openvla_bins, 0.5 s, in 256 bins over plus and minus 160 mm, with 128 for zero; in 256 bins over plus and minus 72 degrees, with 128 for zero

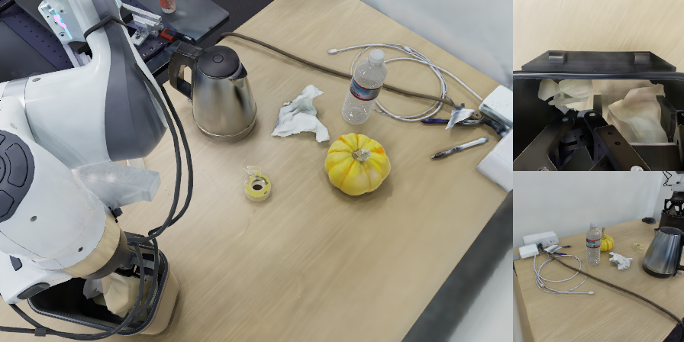R -198 148 592, 0 42 91, 98 19 -9, 53. Camera 743, 0 -45 -89

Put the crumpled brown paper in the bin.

128 128 128 129 128 128 42
